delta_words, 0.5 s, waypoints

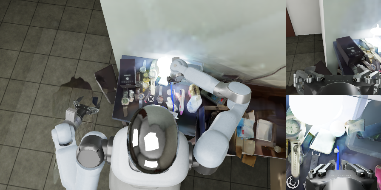R 196 1390 530, -1 100 5, 100 1 5, 17. L -290 1191 362, 26 61 75, 95 0 -32, 103. Camera 1590, 0 95 31, 100 0 0

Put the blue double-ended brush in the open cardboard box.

R right 2 down 50 away 1 tipright 1 close 1
